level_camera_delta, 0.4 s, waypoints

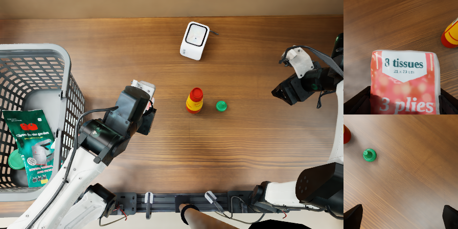R 338 669 307, -26 91 32, 79 1 61, 83. L -89 679 236, 15 80 58, 94 7 -34, 52. Camera 908, 0 95 31, 100 0 0

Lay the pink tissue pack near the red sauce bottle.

R500500500500500500500 L589603482486559490496
